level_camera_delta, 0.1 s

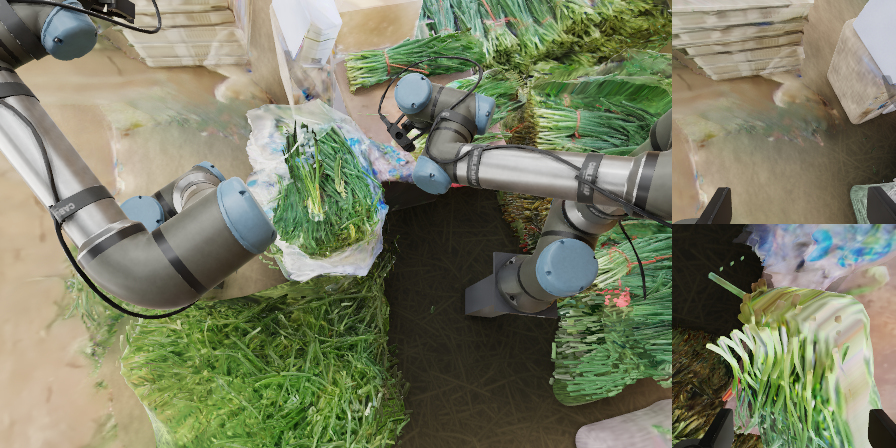R 276 969 586, 36 90 26, -59 0 81, 87. L -450 669 664, 3 88 47, 100 1 -8, 87. Camera 1099, 1 95 32, 100 -1 0

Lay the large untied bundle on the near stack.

R504503500500500500501
